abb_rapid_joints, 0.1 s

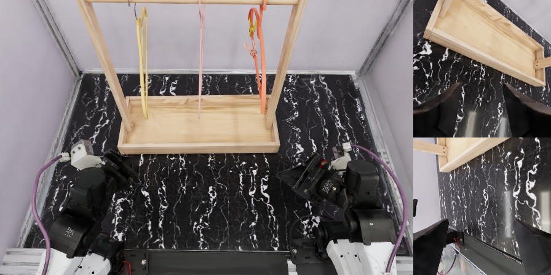R joints -2 16 31 -48 -31 45, 150 -199 179, 74 50 -46, -9 -60 -79, 86. L joints -24 23 34 -32 -16 -44, 215 238 214, 93 -11 -35, 12 -81 57, 58. Camera -182 40 960, 53 -3 -85, -7 -100 -1
T_ROB_R: MoveAbsJ [-1.8,16.1,31.3,-48.0,-31.5,45.2], vmax, fine, tool0;
T_ROB_R: g_MoveTo 86.4;
T_ROB_L: MoveAbsJ [-24.2,23.5,34.4,-32.4,-16.0,-43.9], vmax, fine, tool0;
T_ROB_L: g_MoveTo 58.2;

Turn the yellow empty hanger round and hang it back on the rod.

T_ROB_L: MoveAbsJ [-31.5,34.4,48.2,-39.8,-23.5,-35.7], vmax, fine, tool0;
T_ROB_L: g_MoveTo 42.3;
